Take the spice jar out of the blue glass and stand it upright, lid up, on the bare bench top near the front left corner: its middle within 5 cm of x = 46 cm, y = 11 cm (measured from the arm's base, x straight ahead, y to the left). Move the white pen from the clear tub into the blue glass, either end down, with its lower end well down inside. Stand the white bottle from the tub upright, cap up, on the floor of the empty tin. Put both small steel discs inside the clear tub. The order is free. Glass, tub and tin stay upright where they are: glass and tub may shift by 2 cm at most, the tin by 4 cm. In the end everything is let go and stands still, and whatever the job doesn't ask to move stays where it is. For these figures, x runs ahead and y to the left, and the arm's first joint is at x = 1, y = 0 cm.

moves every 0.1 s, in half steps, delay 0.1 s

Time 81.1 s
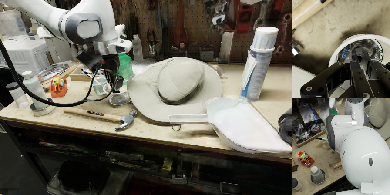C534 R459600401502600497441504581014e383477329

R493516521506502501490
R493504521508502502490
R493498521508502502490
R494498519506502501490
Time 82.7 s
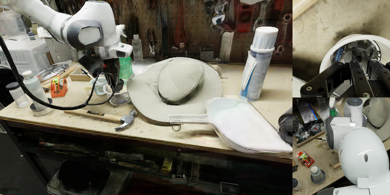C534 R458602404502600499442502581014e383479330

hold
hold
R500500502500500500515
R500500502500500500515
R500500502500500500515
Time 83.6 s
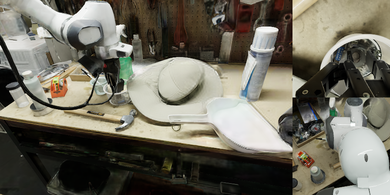C534 R459601404502600500442501581029e383478330

R475358492
R453326483
R436310477
R431322470494502501500
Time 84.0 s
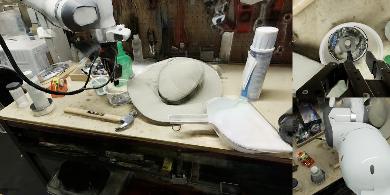C534 R456582407501600502440499580029e378473324

R432340466494504499500
R444378466492506498500
R456408467492506498500
R472446469490506498500
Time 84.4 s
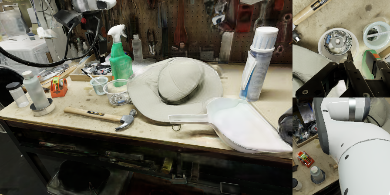C534 R449562406501600504440498580029e372467316

R484474472490504498500
R492490473490504498500
R493496476490504498500
R495496476490504498500
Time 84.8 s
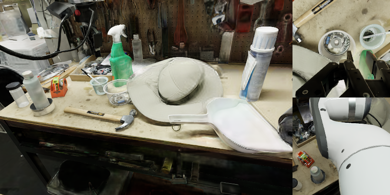C534 R447558406501600504440497580029e370466313

R495496476490504498500
R494494482492504498500
R494492488
R493492494
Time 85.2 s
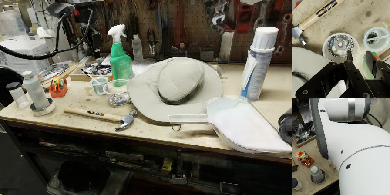C534 R447558403501600499442501581029e370466313

R497494497
R498496500
hold
hold
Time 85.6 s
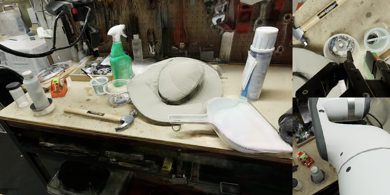C534 R446556403502600499442502581029e369465313

hold
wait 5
R500502500500500500540
R500502500500500500540
R500502500500500500540
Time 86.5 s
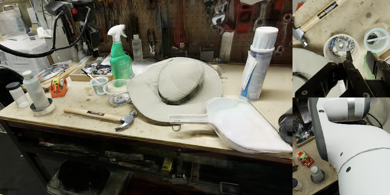C534 R446557403502600499442502581036e369465313

R502500500500500500540
R502500500502500500538
R502500500502500500528
R502500500502500500518
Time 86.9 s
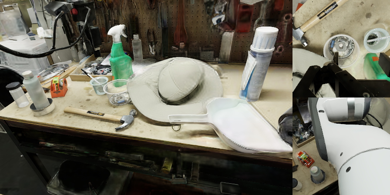C534 R446557403502600499442502581074e369465313

R502500500502500500509
hold
hold
hold
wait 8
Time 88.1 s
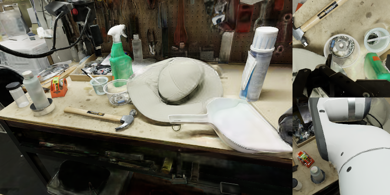C534 R446557403501600499442501582088e369465313

hold
hold
hold
hold
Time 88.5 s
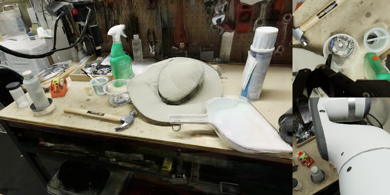C534 R446557403501600500442501581088e370465313

done
